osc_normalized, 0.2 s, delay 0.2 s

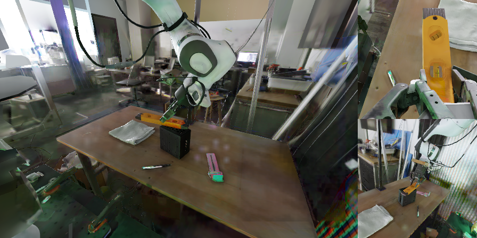R 511 -70 169, -13 62 -77, 97 24 3, 40. Camera 61 -374 435, 79 42 -45, 48 -88 3

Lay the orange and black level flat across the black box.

[0.114, -0.023, -0.092, 0.002, -0.006, -0.084, 0.99]
